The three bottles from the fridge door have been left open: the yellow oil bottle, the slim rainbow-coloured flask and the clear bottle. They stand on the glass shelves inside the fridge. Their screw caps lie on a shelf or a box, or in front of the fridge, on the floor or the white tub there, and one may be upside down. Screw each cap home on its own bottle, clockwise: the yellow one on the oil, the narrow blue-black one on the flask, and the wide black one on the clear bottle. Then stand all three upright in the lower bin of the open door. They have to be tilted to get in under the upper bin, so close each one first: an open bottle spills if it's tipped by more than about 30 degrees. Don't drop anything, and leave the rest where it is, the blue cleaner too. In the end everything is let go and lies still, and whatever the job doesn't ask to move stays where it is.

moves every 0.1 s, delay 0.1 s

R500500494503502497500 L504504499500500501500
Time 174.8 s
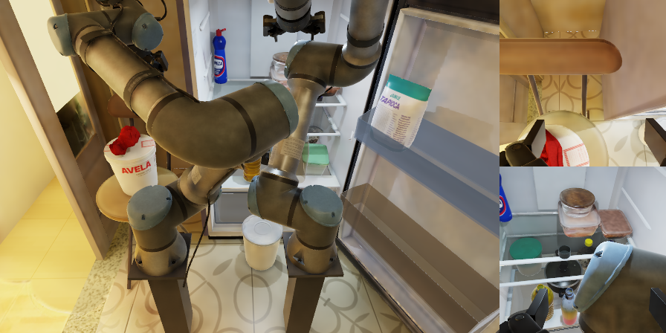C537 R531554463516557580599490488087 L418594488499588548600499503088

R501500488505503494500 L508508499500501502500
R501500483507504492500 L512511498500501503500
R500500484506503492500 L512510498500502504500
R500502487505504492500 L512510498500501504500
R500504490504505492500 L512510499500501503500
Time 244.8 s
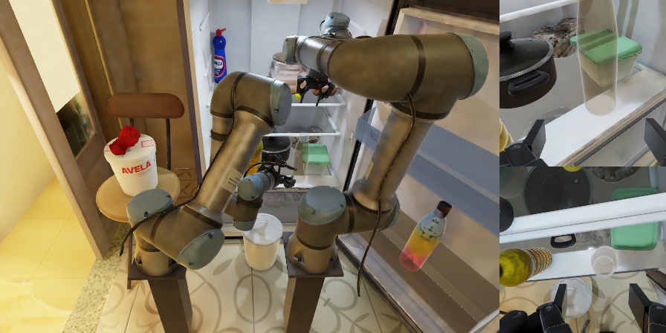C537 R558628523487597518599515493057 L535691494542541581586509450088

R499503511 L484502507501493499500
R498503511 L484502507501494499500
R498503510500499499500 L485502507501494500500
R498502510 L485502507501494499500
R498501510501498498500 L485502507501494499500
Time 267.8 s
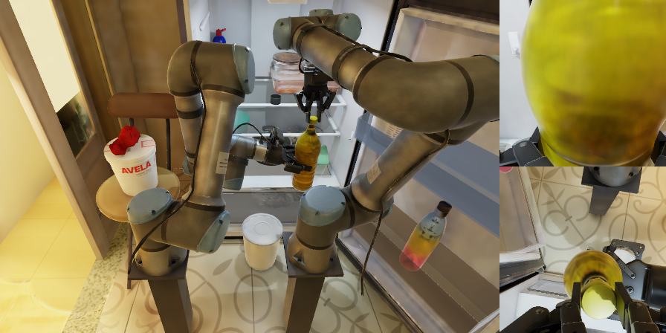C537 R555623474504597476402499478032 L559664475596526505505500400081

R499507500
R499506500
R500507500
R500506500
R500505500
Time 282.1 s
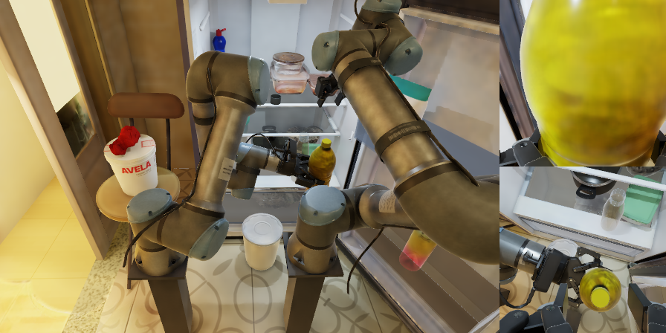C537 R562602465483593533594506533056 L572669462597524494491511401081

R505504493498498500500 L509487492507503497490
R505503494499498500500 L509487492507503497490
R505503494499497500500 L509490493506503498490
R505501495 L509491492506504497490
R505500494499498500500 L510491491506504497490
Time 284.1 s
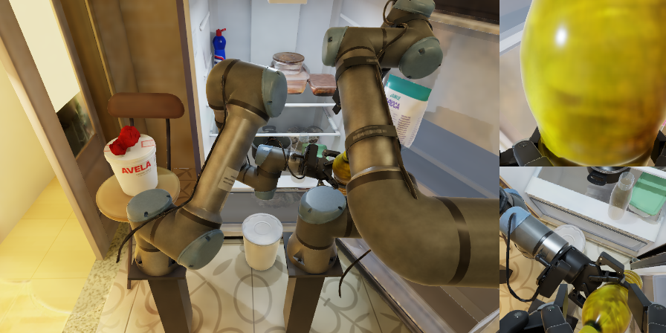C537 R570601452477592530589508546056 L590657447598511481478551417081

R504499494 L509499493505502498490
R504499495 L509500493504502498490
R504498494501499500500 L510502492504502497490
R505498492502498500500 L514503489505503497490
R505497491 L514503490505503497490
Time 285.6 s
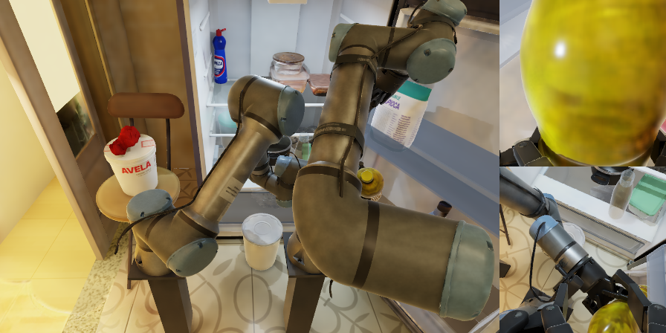C537 R577599442474590534586505551056 L607660436596504472477568430081

R504498494 L510504495
R503499494 L509505494499500500490
R503498495501499500500 L510507494497501502490
R504498493502499500500 L513509491496501503490
R504498494 L513509492496501502490
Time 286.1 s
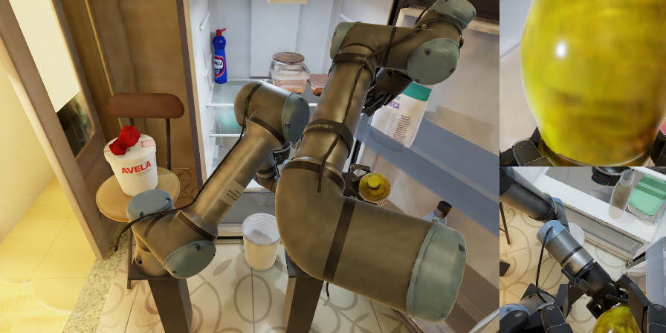C537 R578598439473589536585504553056 L611663433595504471476567430081

R504499493502500499500 L512509491496500502490
R504498493 L513510492496500502490
R504498493502500499500 L512509492496500502490
R503499494 L513510495494500504490
R503499495502499500500 L513511497491500505490
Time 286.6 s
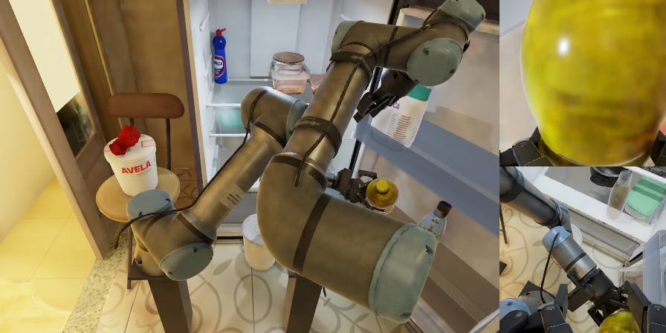C537 R580598436474589538585502553056 L617667430595505470473562426081

R503499495 L513512499490499507490
R503498495502500499500 L512510499490499506490
R503498496 L512510499490498507490
R502499496 L512510500490498507490
R503499496501500500500 L513513500489498507490
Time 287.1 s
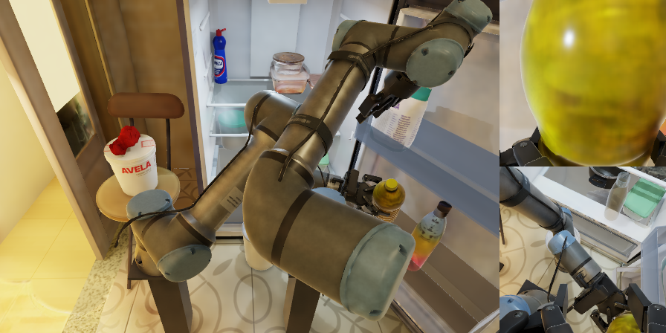C537 R581597434475588540585500553056 L622671429595510470469546417081

R502499497 L510510501492498505490
R502499497 L510510500491498506490
R501500498501500499500 L509511499491498507490
R502499497 L511512499490498507490
R502499497 L509509499492498505490
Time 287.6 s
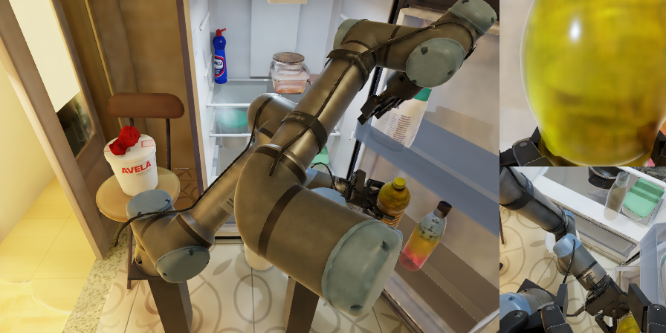C537 R581597433475588541585499553056 L627676430595515471468530410081

R502499498 L508509499493498505490
R501499498 L507509498493499505490
R501499499 L508509498493499505490
R501500498501500500500 L507509498494499505490
R501500499 L506508498495499505490
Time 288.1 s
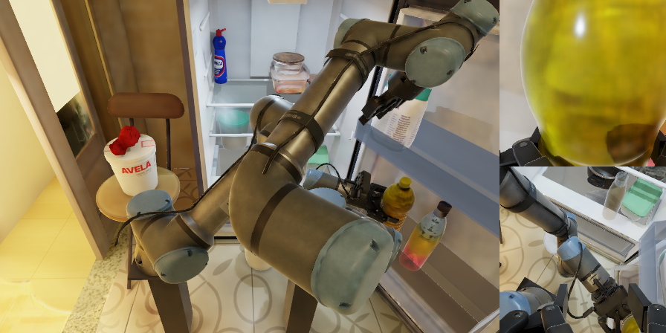C537 R582597432475587542585498553056 L630680429594519471468518407081

R502500498 L505507498495499504490
L504504499497499502490
L504503498497499502490
L503505498498499502490
L504505498497499503490
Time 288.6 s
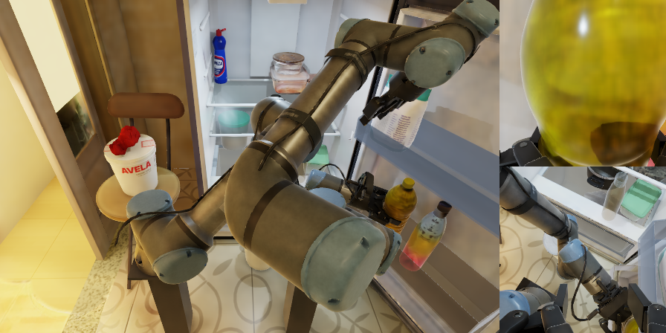C537 R582597431475587542585498553056 L631682429593522472469511406081

R500499499 L504504498497499502490
R501500499 L503504498497499502490
L503503498497500502490
R501500500501500499500 L502504499
R500500499 L503504498498500502490
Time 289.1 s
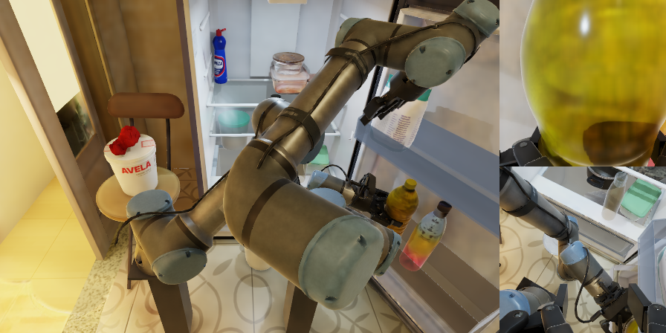C537 R582597431476587542585498553056 L633684428593523471469507405081

L502503498
L502503498498499502490
L502503499
L502503499498499502490
L502502499
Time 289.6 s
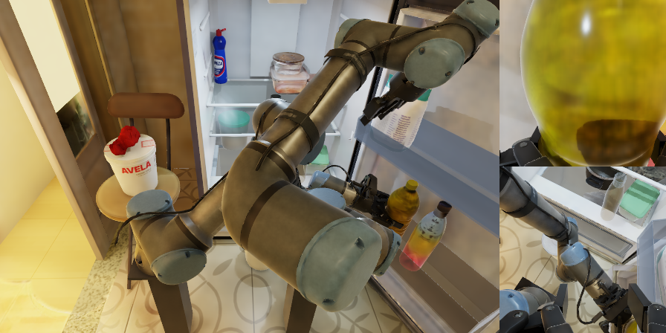C537 R582597431476587543585497553056 L633685428593525472470504405081

L502503499498500502490
R500500499 L502502498
L502502498498500501490
L502502498498499501490
R500499500 L502502499
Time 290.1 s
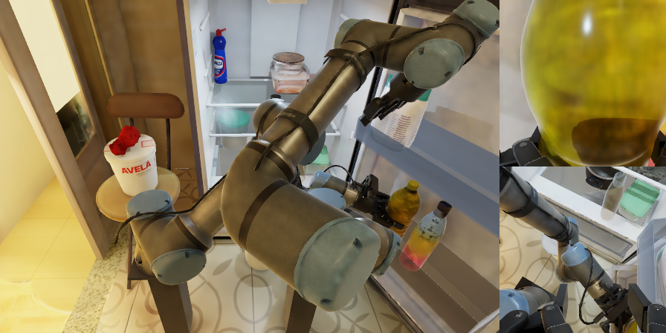C537 R582597431476587543585497553056 L634686427592525471470501405081

L502502499
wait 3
L500502499
L500503499
L500503500
hold
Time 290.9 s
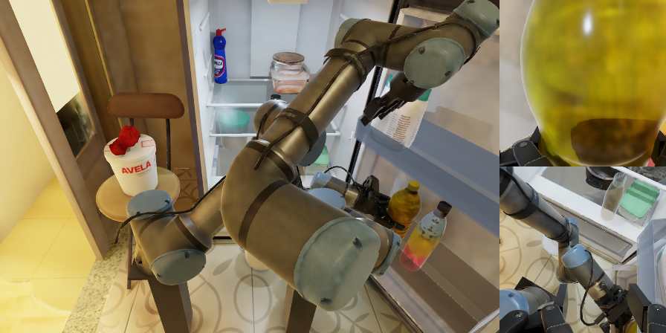C537 R582596431476587543585497553056 L634687427592526471470500404081

L500501500
L500502500
L500503500
hold
L500502500
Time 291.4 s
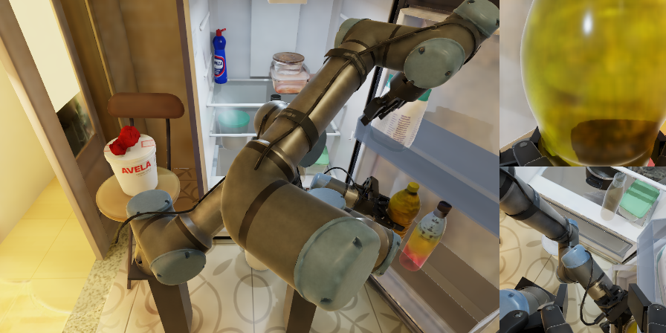C537 R582596431476587543585497553056 L634688427592526472470500404081

hold
L500502500
hold
L500502500
L500502500
